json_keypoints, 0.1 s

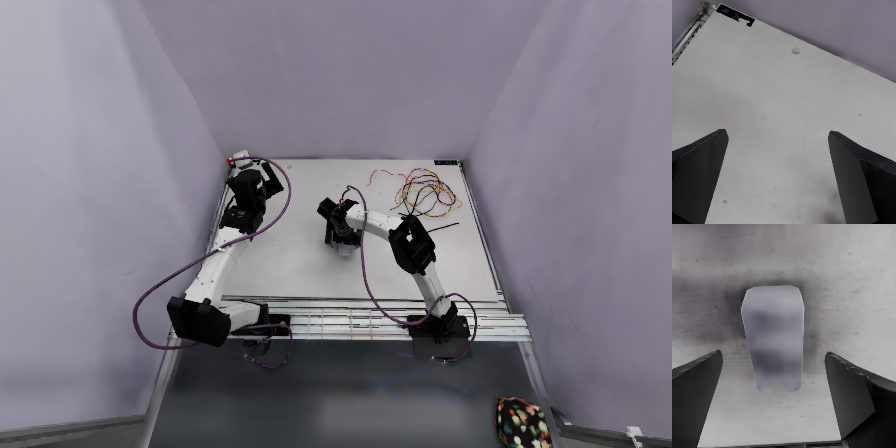R 297 16 30, 24 -4 -97, -9 -100 2, 84. L 383 283 303, 93 22 -30, 30 -92 23, 84. Camera -192 13 966, 53 3 -85, 1 -100 -3
{"right": {"points": [268.2, 20.3, 146.0, 302.4, 67.3, 28.8, 292.5, -36.1, 30.6]}, "left": {"points": [272.0, 256.0, 338.7, 398.9, 234.8, 315.1, 367.7, 331.1, 290.6]}}

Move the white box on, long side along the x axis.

{"right": {"points": [264.1, -0.8, 199.7, 301.3, 45.4, 83.1, 286.6, -57.7, 84.0]}, "left": {"points": [265.6, 204.1, 317.3, 379.1, 171.8, 260.9, 351.7, 271.1, 245.1]}}
